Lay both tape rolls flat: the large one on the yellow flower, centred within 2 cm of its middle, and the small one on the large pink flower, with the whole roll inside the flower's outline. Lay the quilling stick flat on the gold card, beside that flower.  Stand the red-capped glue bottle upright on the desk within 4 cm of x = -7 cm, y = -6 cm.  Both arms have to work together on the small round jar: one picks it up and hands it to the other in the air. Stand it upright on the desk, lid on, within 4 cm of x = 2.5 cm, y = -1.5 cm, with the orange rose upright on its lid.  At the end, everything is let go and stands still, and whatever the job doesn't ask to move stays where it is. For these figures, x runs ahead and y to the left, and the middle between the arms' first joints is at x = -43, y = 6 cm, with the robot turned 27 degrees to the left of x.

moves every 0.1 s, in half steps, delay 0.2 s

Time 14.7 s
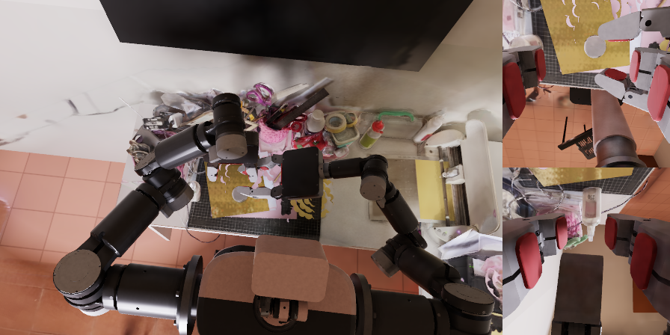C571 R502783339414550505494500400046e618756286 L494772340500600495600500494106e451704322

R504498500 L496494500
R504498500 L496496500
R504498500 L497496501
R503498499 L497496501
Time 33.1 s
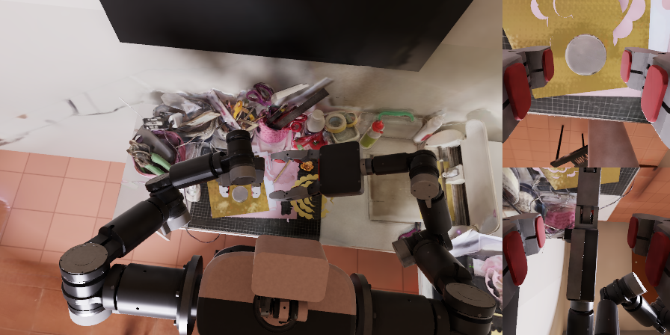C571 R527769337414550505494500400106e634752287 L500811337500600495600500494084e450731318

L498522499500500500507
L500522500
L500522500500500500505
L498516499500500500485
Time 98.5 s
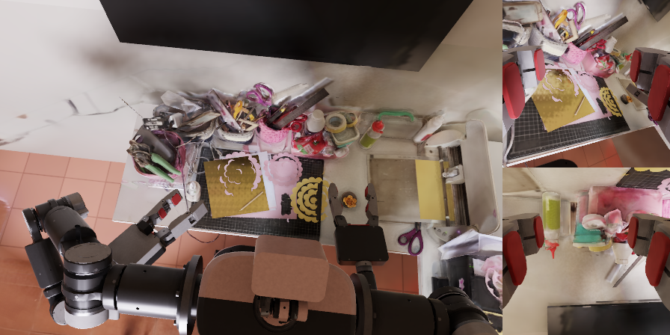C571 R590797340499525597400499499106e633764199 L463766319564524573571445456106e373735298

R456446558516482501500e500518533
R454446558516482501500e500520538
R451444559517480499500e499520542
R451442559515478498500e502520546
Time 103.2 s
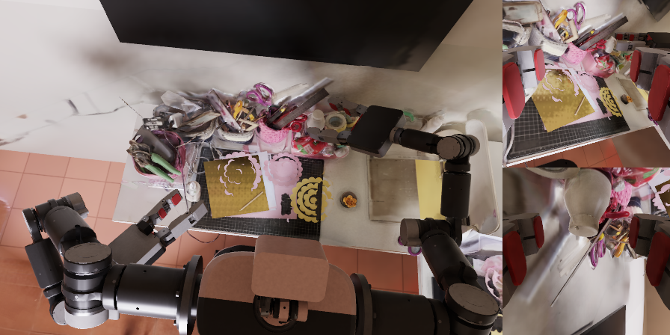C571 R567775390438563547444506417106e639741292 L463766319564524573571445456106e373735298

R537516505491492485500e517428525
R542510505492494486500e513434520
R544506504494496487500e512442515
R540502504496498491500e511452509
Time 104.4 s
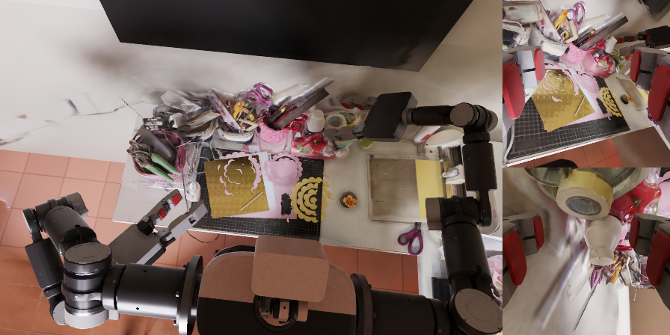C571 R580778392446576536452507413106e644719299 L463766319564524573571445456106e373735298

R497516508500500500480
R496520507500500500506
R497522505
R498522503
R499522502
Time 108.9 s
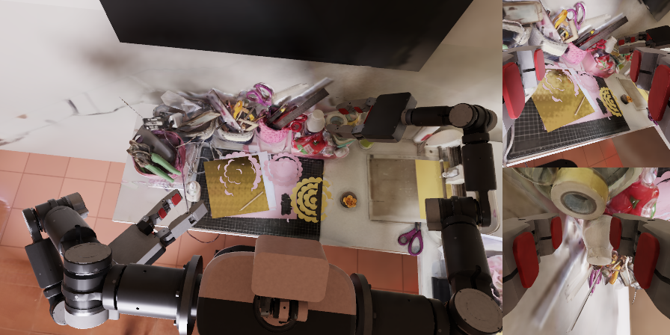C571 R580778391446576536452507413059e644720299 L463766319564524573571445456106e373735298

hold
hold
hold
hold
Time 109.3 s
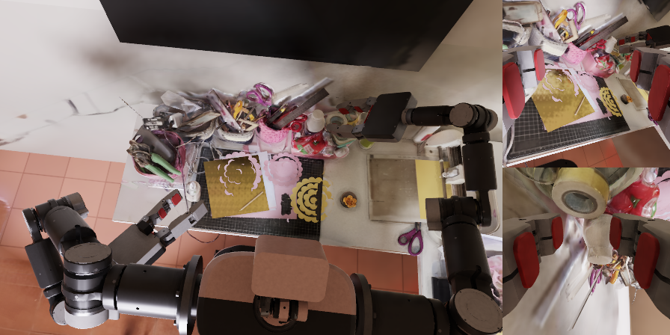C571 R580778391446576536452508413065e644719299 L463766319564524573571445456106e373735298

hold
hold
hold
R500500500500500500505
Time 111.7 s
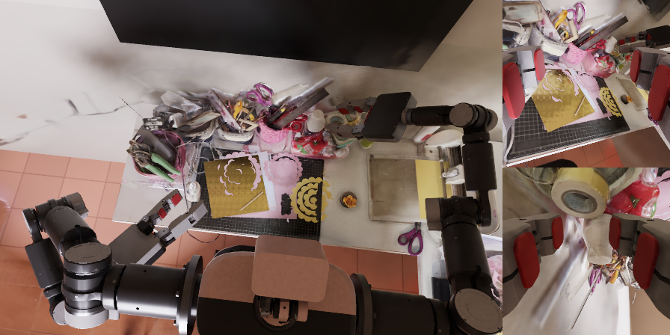C571 R580778391446576536452507413061e644719299 L463766319564524573571445456106e373735298

hold
hold
hold
hold
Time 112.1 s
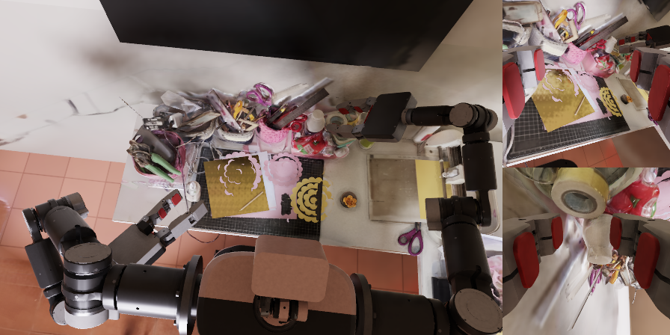C571 R580778391446576536452507413065e644719299 L463766319564524573571445456106e373735298

hold
hold
hold
R500500500500500500505
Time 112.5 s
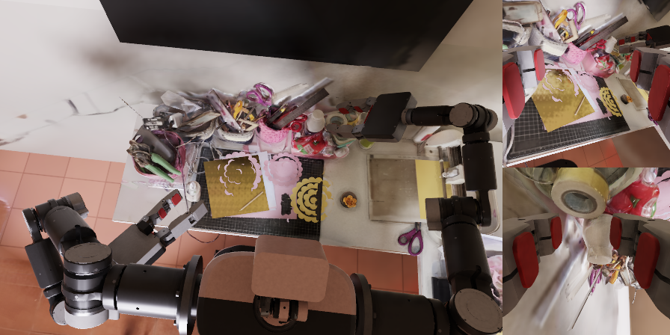C571 R580778391446576536452507413060e644719299 L463766319564524573571445456106e373735298

hold
hold
R500500500500500500506
hold
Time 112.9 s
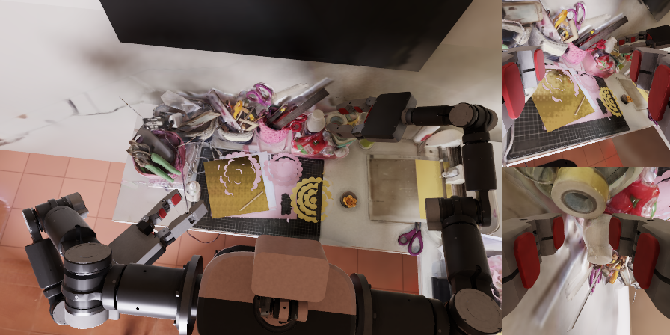C571 R580778391446576536452507413066e644719299 L463766319564524573571445456106e373735298

hold
hold
hold
hold
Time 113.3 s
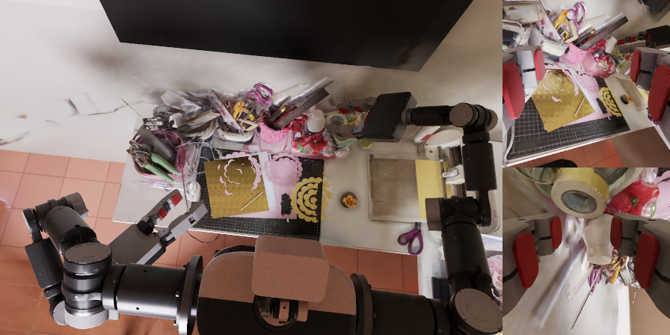C571 R580778391446576536452507413061e644719299 L463766319564524573571445456106e373735298

hold
hold
R500500500500500500505
hold
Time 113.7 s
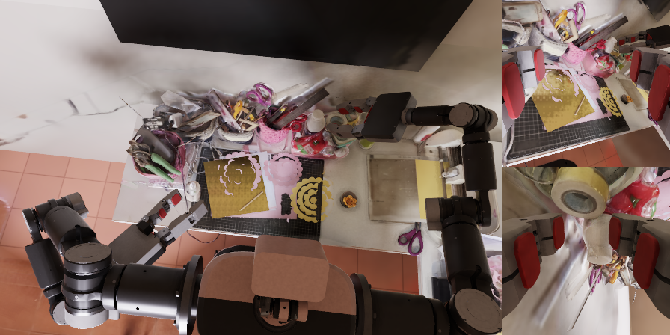C571 R580778391446576536452507413066e644719299 L463766319564524573571445456106e373735298

hold
R500500500500500500506
hold
hold
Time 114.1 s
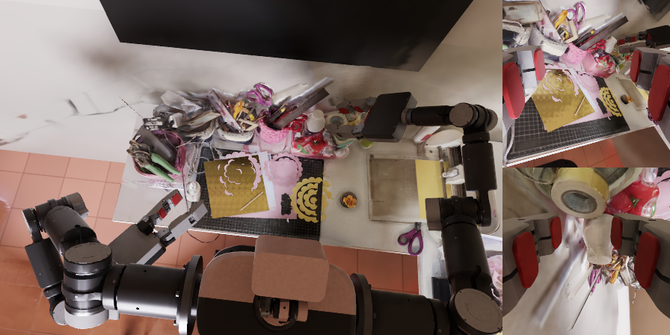C571 R580778391446576536452507413062e644719299 L463766319564524573571445456106e373735298

hold
hold
hold
hold
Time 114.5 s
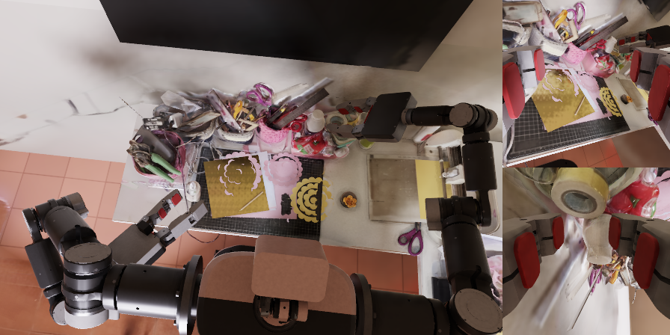C571 R580778391446576536452507413064e644719299 L463766319564524573571445456106e373735298

hold
R500500500500500500505
hold
hold
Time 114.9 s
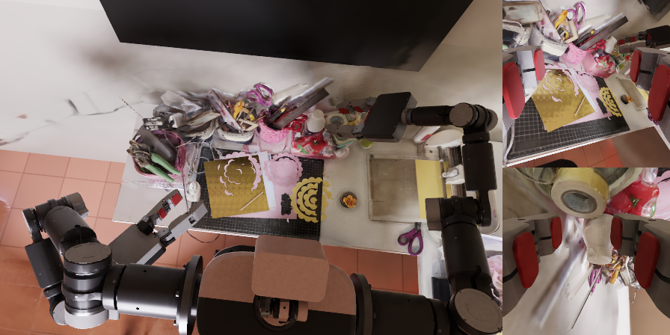C571 R580778391446576536452507413064e644719299 L463766319564524573571445456106e373735298

R500500500500500500505
hold
hold
R500500500500500500506
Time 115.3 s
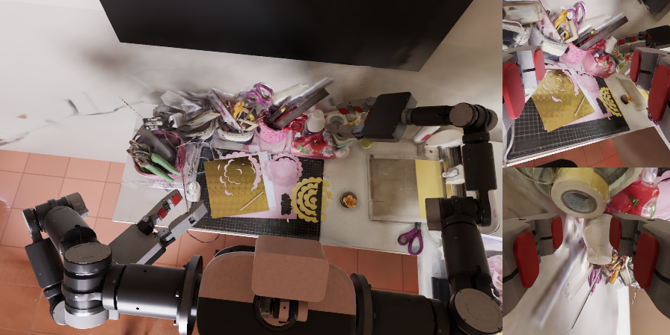C571 R580778391446576536452507413060e644719299 L463766319564524573571445456106e373735298

hold
hold
R500500500500500500506
hold
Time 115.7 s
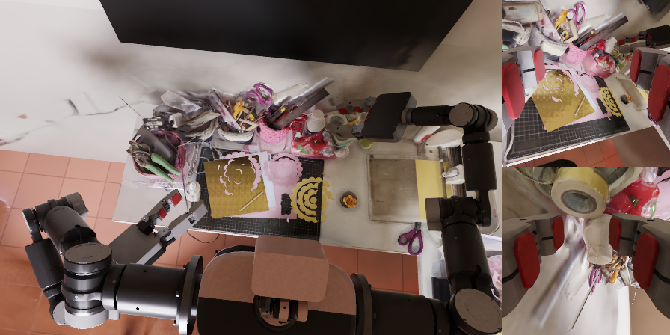C571 R580778391446576536452507413066e644719299 L463766319564524573571445456106e373735298

hold
hold
hold
hold
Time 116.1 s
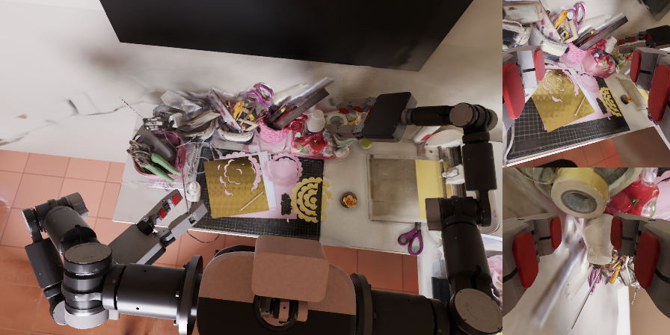C571 R580778391446576536452507413061e644719299 L463766319564524573571445456106e373735298

hold
hold
hold
hold
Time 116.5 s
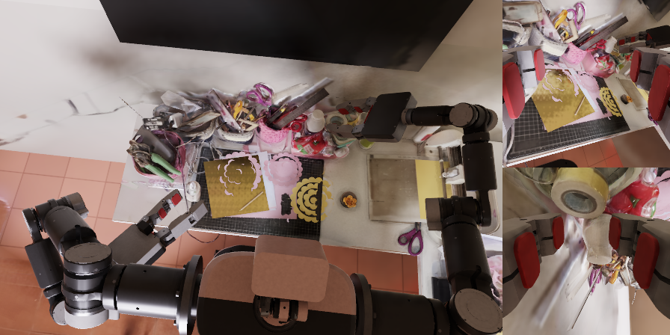C571 R580778391446576536452507413066e644719299 L463766319564524573571445456106e373735298

hold
R500500500500500500505
hold
hold
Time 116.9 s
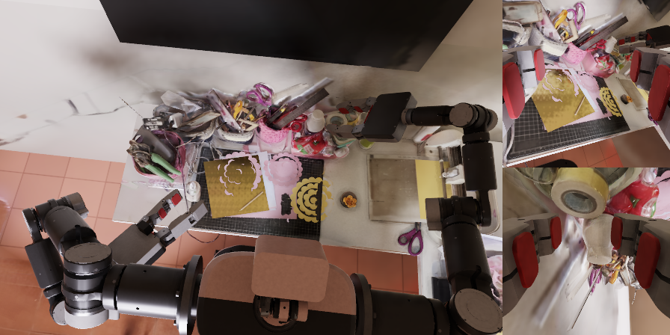C571 R580778391446576536452507413063e644719299 L463766319564524573571445456106e373735298

R500500500500500500506
hold
hold
hold
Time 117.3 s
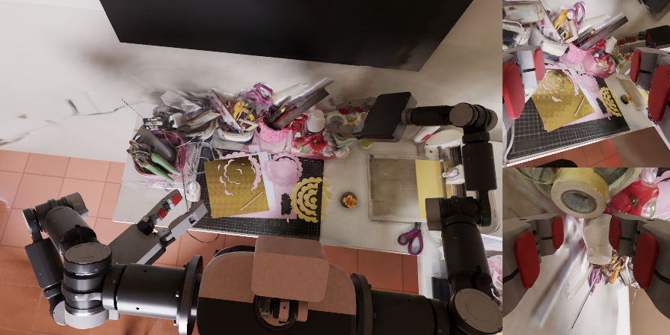C571 R580778391446576536452507413065e644719299 L463766319564524573571445456106e373735298

hold
hold
hold
hold
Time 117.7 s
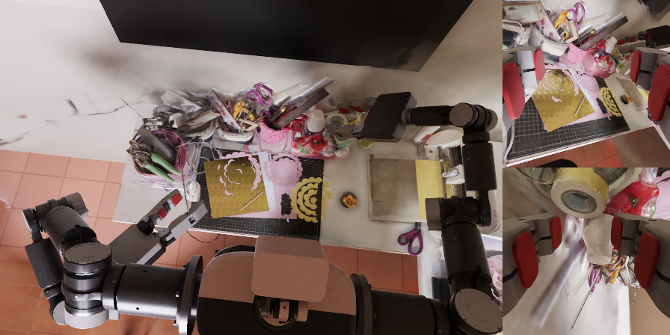C571 R580778391446576536452507413065e644719299 L463766319564524573571445456106e373735298

R500500500500500500505
hold
hold
R500500500500500500506
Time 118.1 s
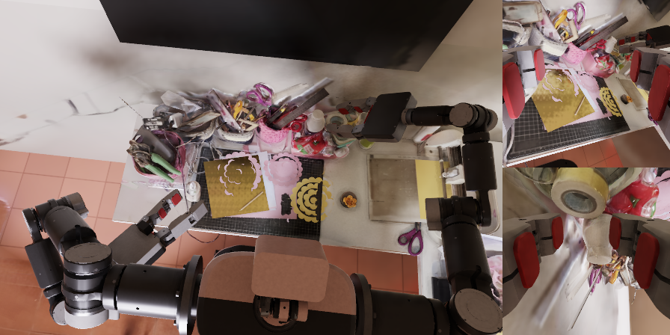C571 R580778391446576536452507413061e644719299 L463766319564524573571445456106e373735298

hold
hold
hold
hold
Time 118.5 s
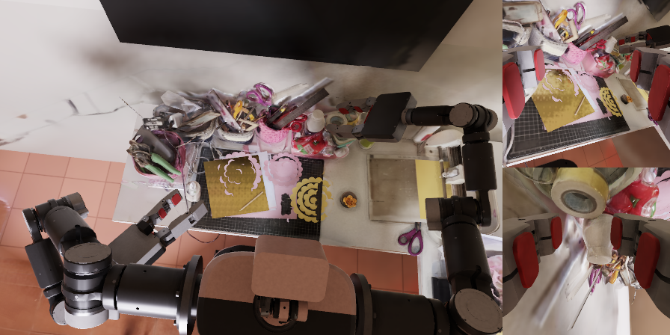C571 R580778391446576536452507413065e644719299 L463766319564524573571445456106e373735298

hold
hold
hold
R500500500500500500505
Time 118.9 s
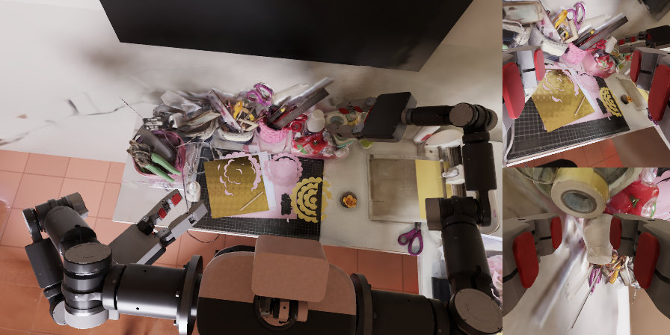C571 R580778391446576536452507413060e644719299 L463766319564524573571445456106e373735298

hold
hold
R500502500500500500506
hold
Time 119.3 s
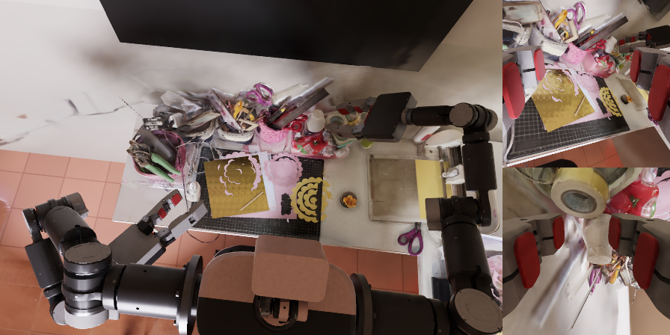C571 R580778391446576536452507413065e644719299 L463766319564524573571445456106e373735298

hold
hold
hold
hold
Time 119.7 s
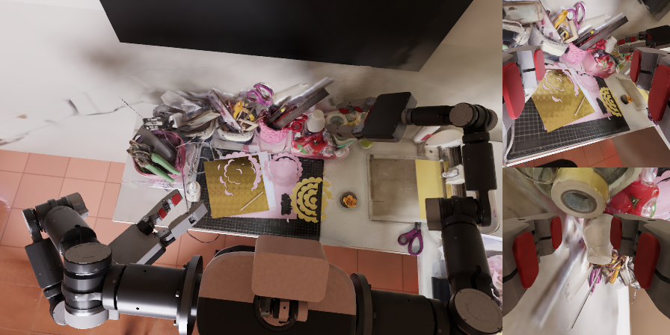C571 R580778391446576536452507413060e644719299 L463766319564524573571445456106e373735298

hold
hold
R500498500500500500506
hold
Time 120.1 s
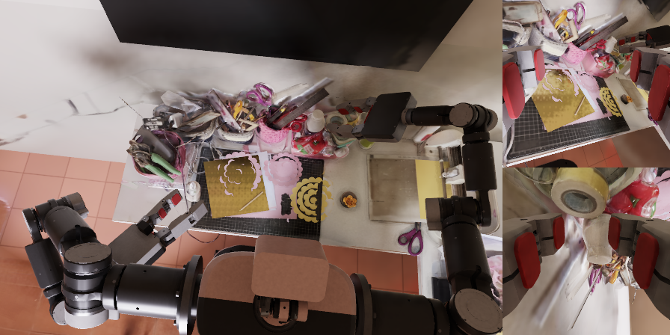C571 R580778391446576536452507413065e644719299 L463766319564524573571445456106e373735298

hold
R500500500500500500506
hold
hold
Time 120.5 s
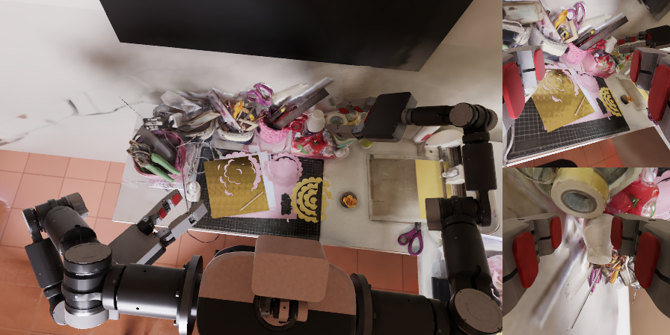C571 R580778391446576536452507413061e644719299 L463766319564524573571445456106e373735298

hold
hold
hold
hold
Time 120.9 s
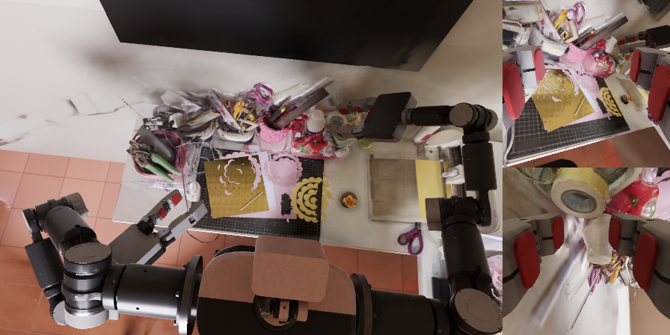C571 R580778391446576536452507413066e644719299 L463766319564524573571445456106e373735298

hold
R500500500500500500505
hold
hold
